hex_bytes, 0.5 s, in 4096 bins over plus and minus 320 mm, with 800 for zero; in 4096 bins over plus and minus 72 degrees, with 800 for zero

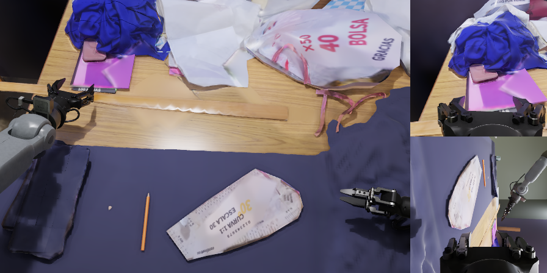R 345 875 271, -91 30 30, -29 -95 9, 49. L -382 923 640, 10 46 88, 98 11 -17, 89. Camera 1003, 0 90 44, 100 0 0

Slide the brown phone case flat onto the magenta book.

80080080080080080070E836813A238377E6735000
